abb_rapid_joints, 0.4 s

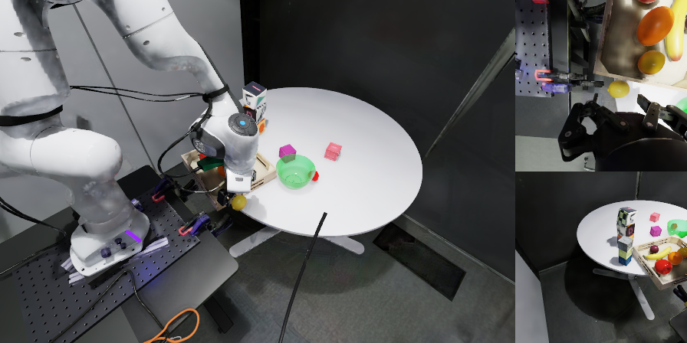R joints 35 18 -53 -155 53 151 21, 332 -141 83, -1 16 -99, 100 4 0, 88. Camera 55 -542 758, 46 48 -75, 73 -69 0
MoveAbsJ [35.3,17.7,-53.2,-154.6,52.6,151.0,21.5], vmax, fine, tool0;
g_MoveTo 88.2;

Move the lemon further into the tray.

MoveAbsJ [29.5,22.4,-46.7,-151.1,60.1,150.0,19.6], vmax, fine, tool0;
